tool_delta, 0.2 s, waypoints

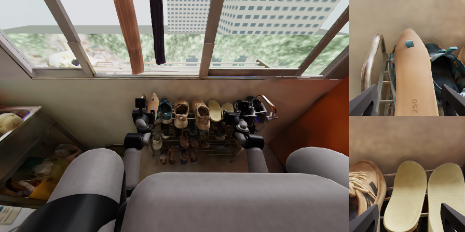R 329 460 475, 1 25 97, 100 8 -3, 60. L -152 430 462, 0 23 97, 100 1 0, 61. Base. Camera 621, 0 72 69, 100 -1 0

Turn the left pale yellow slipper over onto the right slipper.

R473491505497504527493 L500500500500500500499 B500500500
